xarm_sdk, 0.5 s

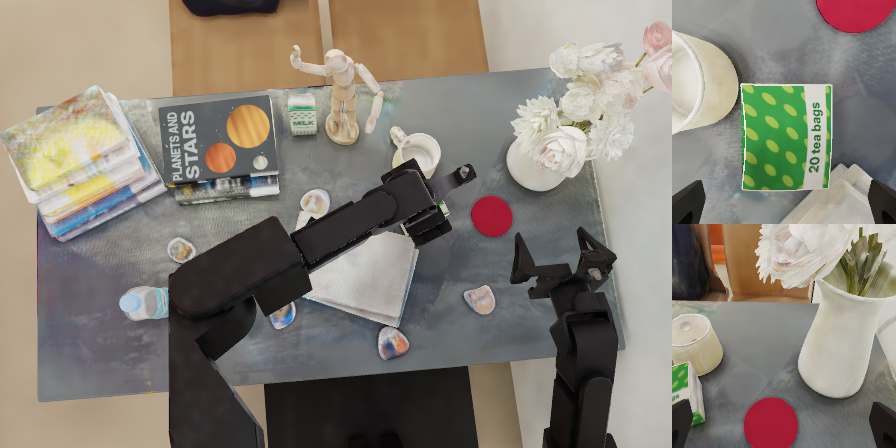R 385 -285 215, 93 0 -36, 0 -100 0, 99. L 475 -97 129, 10 -26 -96, -94 -35 0, 91. Camera 315 70 1002, 16 -2 -99, -10 -100 0
right.set_servo_cartesian([385.2, -285.2, 215.1, 179.7, -68.6, 0.0])
right.set_gripper_position(842)
left.set_servo_cartesian([475.0, -96.7, 128.9, -180.0, -16.3, -69.4])
left.set_gripper_position(771)

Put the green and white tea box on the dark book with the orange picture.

right.set_servo_cartesian([385.3, -285.0, 214.9, 179.7, -68.6, -0.1])
left.set_servo_cartesian([476.8, -99.4, 114.4, -180.3, -16.2, -69.9])
left.set_gripper_position(763)
